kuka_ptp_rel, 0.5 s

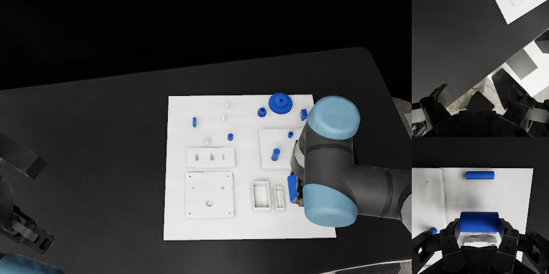R joints -199 -90 135 -136 -90 81, 399 -246 74, 0 0 -100, -98 18 0, 55. L joints -204 -117 116 -90 -91 18, 330 249 317, 0 -2 -100, -66 -75 1, 85. Camera 116 16 900, 47 -9 -88, -20 -98 0

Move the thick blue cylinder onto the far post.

R: PTP_REL {A1 8.00, A2 2.21, A3 -1.90, A4 -0.27, A5 -0.01, A6 8.34}
R: GRIP(14.7)
